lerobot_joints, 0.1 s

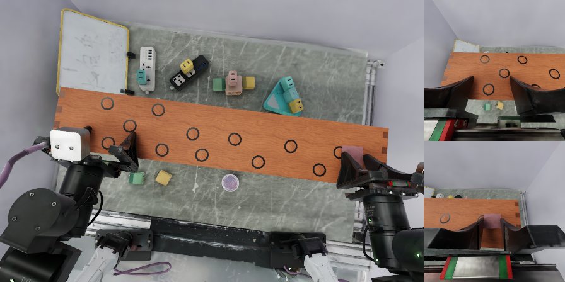R joints 7 59 81 -43 9 4, 302 -293 390, 94 -5 -34, -6 -100 -2, 44. L joints -22 69 85 -38 -15 -5, 343 215 387, 93 -9 -35, -10 -100 0, 91. Camera 298 8 853, 7 -1 -100, 2 -100 1
{"right_j1.pos": 7.3, "right_j2.pos": 59.1, "right_j3.pos": 81.1, "right_j4.pos": -42.6, "right_j5.pos": 9.4, "right_j6.pos": 4.4, "right_grip.pos": 47, "left_j1.pos": -21.5, "left_j2.pos": 68.5, "left_j3.pos": 85.5, "left_j4.pos": -37.8, "left_j5.pos": -14.6, "left_j6.pos": -5.2, "left_grip.pos": 99}

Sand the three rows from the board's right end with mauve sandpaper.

{"right_j1.pos": 15.2, "right_j2.pos": 61.3, "right_j3.pos": 79.5, "right_j4.pos": -49.3, "right_j5.pos": 13.5, "right_j6.pos": 8.8, "right_grip.pos": 31, "left_j1.pos": -21.5, "left_j2.pos": 69.3, "left_j3.pos": 84.5, "left_j4.pos": -42.7, "left_j5.pos": -14.4, "left_j6.pos": -5.2, "left_grip.pos": 100}
